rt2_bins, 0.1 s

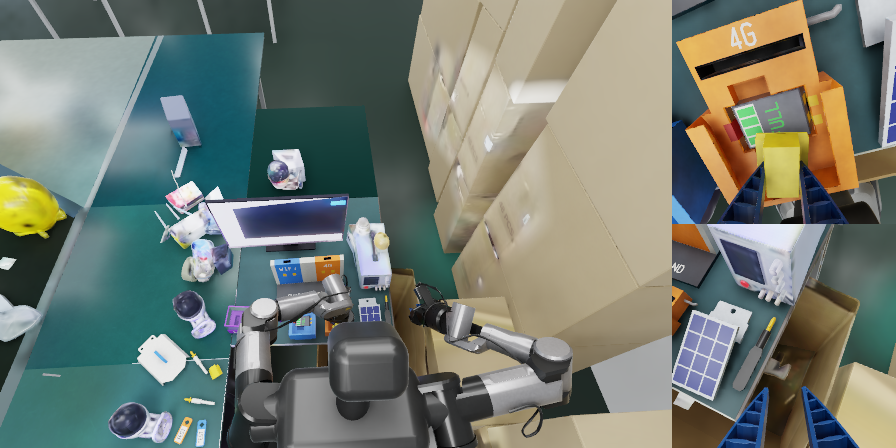R 362 -278 173, 52 25 -82, 43 -91 0, 26. L 350 9 68, 0 0 -100, -30 -96 0, 23. Camera -94 36 1450, 55 -3 -83, -5 -100 0

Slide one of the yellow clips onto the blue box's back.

0 128 128 128 128 128 128 190 128 128 127 128 128 128 238
